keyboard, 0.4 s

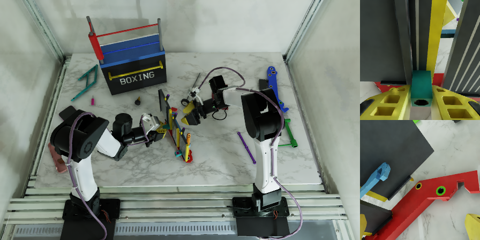R 25 887 535, -91 38 -16, 9 56 82, 93. L -61 886 472, 88 27 38, 40 1 -92, 17. Camera 946, 0 87 50, 100 -1 0

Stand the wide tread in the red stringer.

L> f12 s1 l1 x17
